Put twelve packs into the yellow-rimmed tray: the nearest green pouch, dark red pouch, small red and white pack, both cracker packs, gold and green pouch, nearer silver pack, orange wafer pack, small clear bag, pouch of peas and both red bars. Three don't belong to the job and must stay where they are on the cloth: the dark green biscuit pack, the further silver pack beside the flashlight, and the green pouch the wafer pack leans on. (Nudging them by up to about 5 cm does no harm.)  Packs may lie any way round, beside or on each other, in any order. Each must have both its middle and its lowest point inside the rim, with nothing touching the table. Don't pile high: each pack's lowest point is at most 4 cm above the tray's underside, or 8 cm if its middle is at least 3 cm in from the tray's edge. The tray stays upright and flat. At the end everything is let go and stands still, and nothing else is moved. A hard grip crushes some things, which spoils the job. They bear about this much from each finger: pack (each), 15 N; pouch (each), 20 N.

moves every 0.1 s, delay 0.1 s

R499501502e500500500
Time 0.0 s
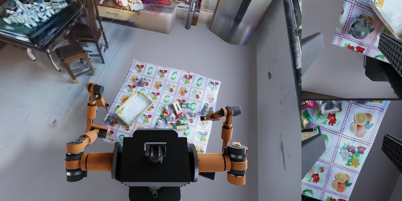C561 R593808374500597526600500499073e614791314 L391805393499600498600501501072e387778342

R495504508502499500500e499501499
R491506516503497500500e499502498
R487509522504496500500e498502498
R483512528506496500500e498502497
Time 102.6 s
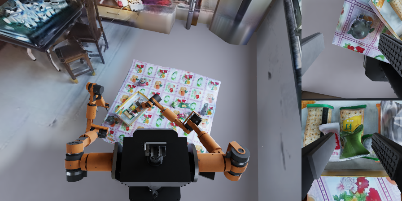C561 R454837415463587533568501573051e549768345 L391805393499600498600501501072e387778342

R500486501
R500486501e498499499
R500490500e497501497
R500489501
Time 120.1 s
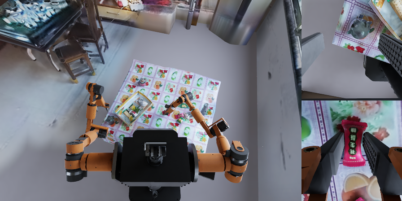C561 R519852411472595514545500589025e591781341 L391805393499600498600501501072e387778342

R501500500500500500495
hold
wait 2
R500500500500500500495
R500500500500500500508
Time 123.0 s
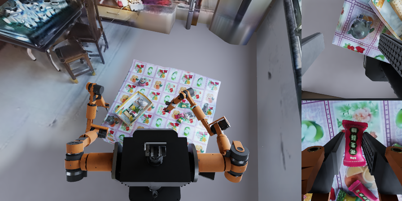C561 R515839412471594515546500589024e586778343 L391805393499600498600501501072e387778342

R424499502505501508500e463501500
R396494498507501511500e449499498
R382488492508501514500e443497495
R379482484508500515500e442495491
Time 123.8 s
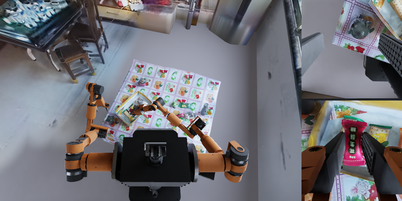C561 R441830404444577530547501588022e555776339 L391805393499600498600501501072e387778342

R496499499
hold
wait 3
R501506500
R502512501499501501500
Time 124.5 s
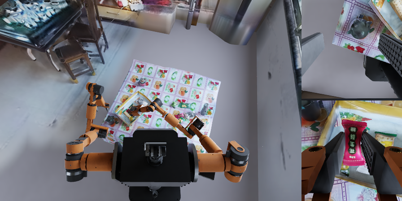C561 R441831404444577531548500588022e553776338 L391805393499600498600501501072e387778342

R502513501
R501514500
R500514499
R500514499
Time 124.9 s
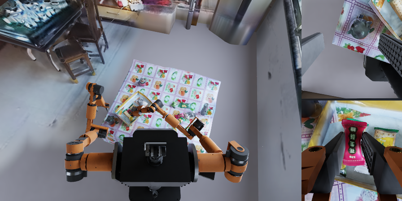C561 R442837405444577531549501587022e553777337 L391805393499600498600501501072e387778342

R500511500
R500508500
R500504499500500500514e503499503
R500501499500500500509e503499504
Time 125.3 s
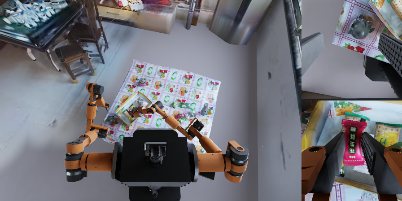C561 R441840403444577530548501588029e553778337 L391805393499600498600501501072e387778342

R500500500500500500506
hold
hold
hold
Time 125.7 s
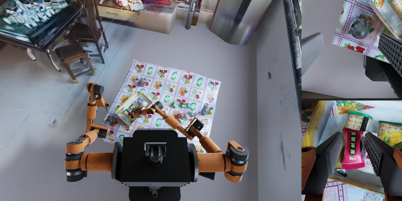C561 R441840404444577530548501588032e554777337 L391805393499600498600501501072e387778342

R500494500
R500488500
R500490500
R501490501
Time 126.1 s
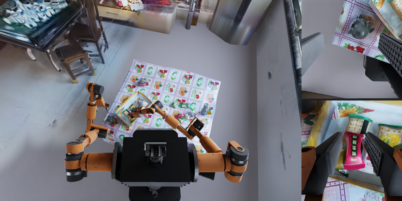C561 R441836403443577530548501588032e554777338 L391805393499600498600501501072e387778342

R500487501
R500485501
R500486500
R500491500
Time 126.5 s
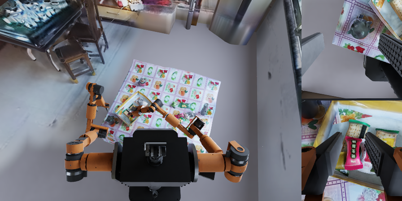C561 R441831403443577530548501588032e555776339 L391805393499600498600501501072e387778342

R500490500500500500522
R501487500500500500522
R500490501501500500516
R500496501
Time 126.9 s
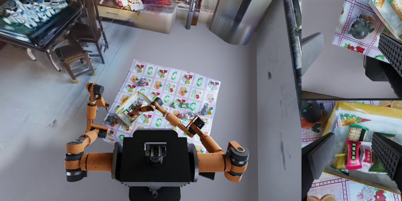C561 R441827404443577530548501588053e555775340 L391805393499600498600501501072e387778342

hold
hold
hold
R504502499499500500500e503501500
R515504496497502499500e511505499
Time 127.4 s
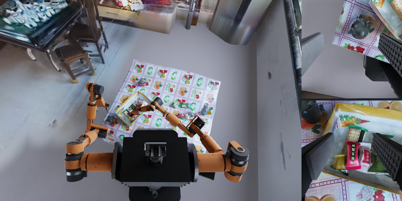C561 R443827404444577530549501587053e558776340 L391805393499600498600501501072e387778342

R531509492495504498500e521511497
R547513488494506497500e532516494
R561517483493509496500e542520490
R571519478492510495500e548521486
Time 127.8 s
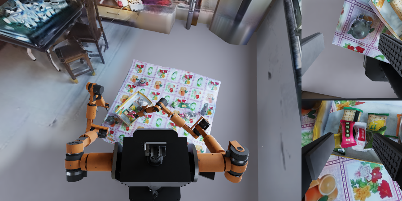C561 R460831398449581529556506583053e568781338 L391805393499600498600501501072e387778342

R580520472492511493500e552521482
R586520466492512492500e555519478
R589519462493512491500e556516474
R588516459494512490500e554513472
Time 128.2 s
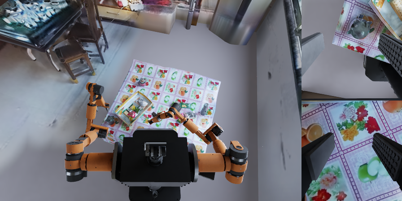C561 R499839382465590526572508569053e592789328 L391805393499600498600501501072e387778342

R583512458495511490500e550509472
R574509460497510491500e546505473
R562506465498508492500e538503476
R547503473498506494500e528501481
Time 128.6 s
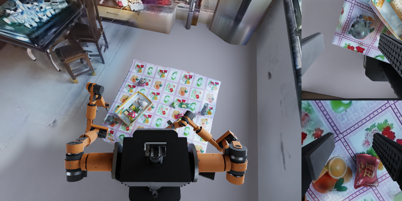C561 R525842368479594526581502559053e607791320 L391805393499600498600501501072e387778342

R528502484499504497500e517500489
R511501494e507500496
R502500499
hold
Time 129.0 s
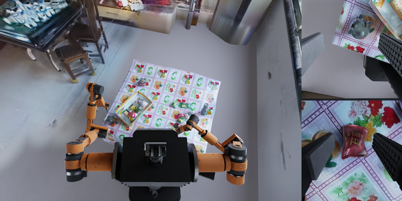C561 R533842364483595526583500556053e613792315 L391805393499600498600501501072e387778342

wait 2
R501505500500501500500e500501498
R502514500500503500500e500503492
R502517500500504499500e500504491
R502509499e500502496
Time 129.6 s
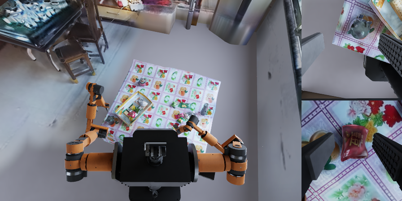C561 R534846364484595526585499553053e613792314 L391805393499600498600501501072e387778342

R501502500
hold
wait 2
R500506500500500501495
R499512499500500501495
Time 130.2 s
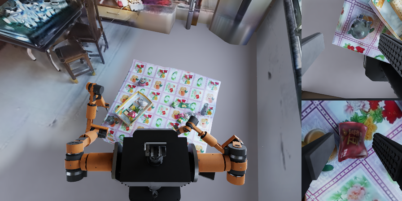C561 R533848364484595527585500552050e614793312 L391805393499600498600501501072e387778342

R500513498499500500495
R500510499500500500495
R500508500500500500495
R500504500500500500495
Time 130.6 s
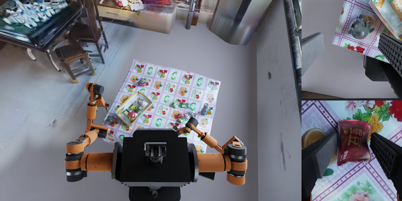C561 R533852364484595526586501552043e614793311 L391805393499600498600501501072e387778342

R500501500500500500495
R500500500500500500495
R500500500500500500495
hold
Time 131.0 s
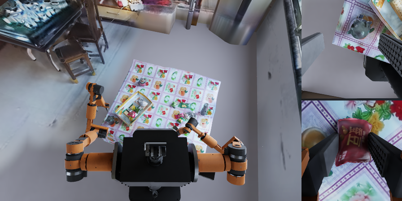C561 R533852364484595526586501552038e614793311 L391805393499600498600501501072e387778342

hold
hold
R501500500500500500495
R500500500500500500495
R500500500500500500495
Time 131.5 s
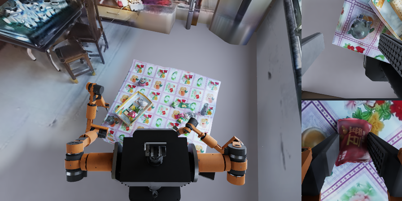C561 R533852364483595526586501552035e614793311 L391805393499600498600501501072e387778342

R500500500500500500495
R500500500500500500495
R500500500500500500508
R500494500
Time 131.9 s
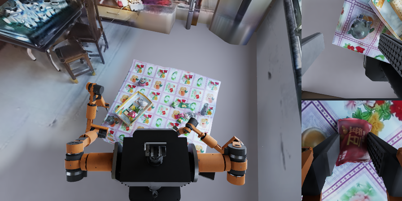C561 R533852364483595526586501552035e614793311 L391805393499600498600501501072e387778342

R500488500
R500490500
R500490501
R500487500
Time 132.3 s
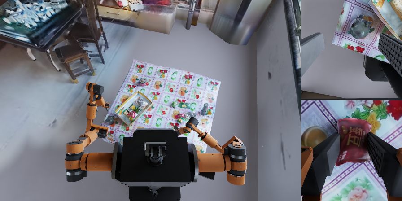C561 R534849363484595526585500552035e614793312 L391805393499600498600501501072e387778342

R500485500
R500486501
R500491501
R499490500
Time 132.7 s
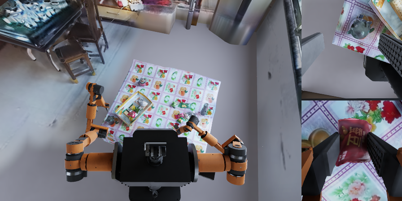C561 R534844363484595526585500552035e613792314 L391805393499600498600501501072e387778342

R499487500e494501502
R500490501e494501501
R500496500
hold
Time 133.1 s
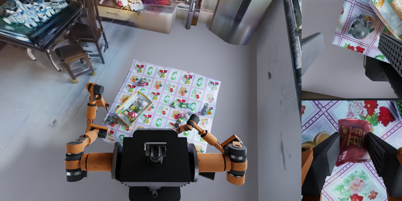C561 R534840364484595526586500552035e611792316 L391805393499600498600501501072e387778342

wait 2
R495500503e497500502
R482501511501499502500e489501506
R465501521502498505500e479501511
R449501530502498507500e469500516
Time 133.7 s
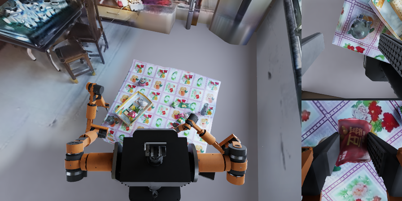C561 R523840370479594527585504553035e603792319 L391805393499600498600501501072e387778342

R435500536503497507500e459498521
R424498540505496508500e451495523
R418495540506495508500e447492522
R415494538507494507500e444489521
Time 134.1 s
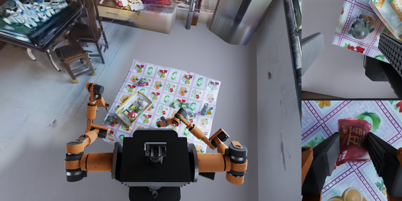C561 R492840387467589532580509559035e584789327 L391805393499600498600501501072e387778342

R413492534508494506500e442485519
R416490529508494505500e443482516
R421489523509493504500e446481512
R429489518509493503500e451481508
